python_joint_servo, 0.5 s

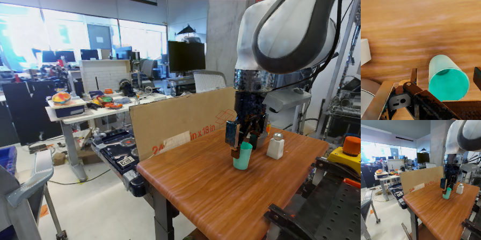R joints 0 22 3 -138 -3 160 5, 492 33 50, -1 1 -100, -1 100 1, 76. Camera 255 423 294, 76 -56 -33, -59 -81 -1
arm.servo_j([0.007, 0.380, 0.050, -2.402, -0.053, 2.784, 0.091])
arm.gripper.move(0.076)

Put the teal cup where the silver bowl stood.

arm.servo_j([0.015, 0.399, 0.042, -2.388, -0.067, 2.790, 0.107])
arm.gripper.move(0.008)
